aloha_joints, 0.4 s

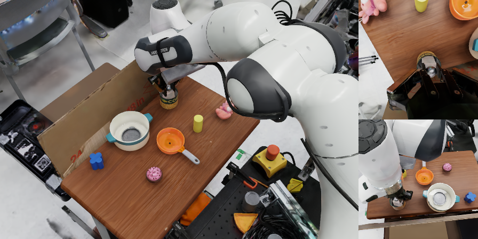R joints -6 40 -8 -91 5 131 -3, 680 -155 68, 0 -1 -100, 22 98 -1, 29. Camera 89 405 954, 43 -44 -79, -72 -70 0
[-0.100, 0.703, -0.144, -1.594, 0.091, 2.293, -0.048, 0.33]

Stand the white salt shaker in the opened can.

[-0.100, 0.698, -0.144, -1.595, 0.091, 2.288, -0.048, 0.48]
